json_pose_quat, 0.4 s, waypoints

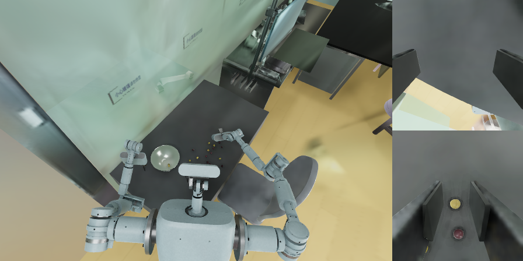R 797 -147 49, 58 17 -80, 28 -96 0, 30. L 443 415 110, -4 0 -100, 1 -100 0, 88. Camera -125 16 1444, 56 1 -83, 6 -100 3
{"right": {"position": [0.797, -0.147, 0.049], "rotation": [0.044, -0.938, -0.136, -0.315], "gripper": 0.030}, "left": {"position": [0.443, 0.415, 0.110], "rotation": [0.001, 1.000, 0.006, -0.019], "gripper": 0.088}}

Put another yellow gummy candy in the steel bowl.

{"right": {"position": [0.799, -0.145, 0.030], "rotation": [0.045, -0.937, -0.140, -0.317]}}
